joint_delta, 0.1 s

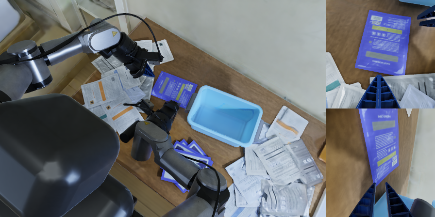R joints -52 -26 84 -92 8 73 -82, 451 -22 41, 77 5 -63, 63 4 78, 17. L joints -50 41 -39 -60 -93 -59 -32, 495 141 60, 22 -54 -82, -92 -39 1, 0. Camera 100 -202 1041, 29 21 -93, 59 -81 0

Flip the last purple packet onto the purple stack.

R500500500500500500500501 L508446526563473514544500
